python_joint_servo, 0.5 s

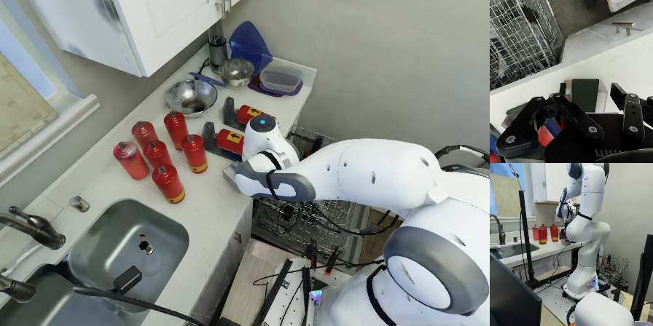R joints 63 -7 0 -142 0 141 -4, 436 -224 84, 10 -4 -99, 39 92 0, 66. Camera 249 197 878, 25 -50 -83, -89 -45 0
arm.servo_j([1.097, -0.128, -0.004, -2.473, 0.000, 2.466, -0.062])
arm.gripper.move(0.066)

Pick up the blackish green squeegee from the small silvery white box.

arm.servo_j([1.097, -0.063, -0.006, -2.471, 0.005, 2.525, -0.068])
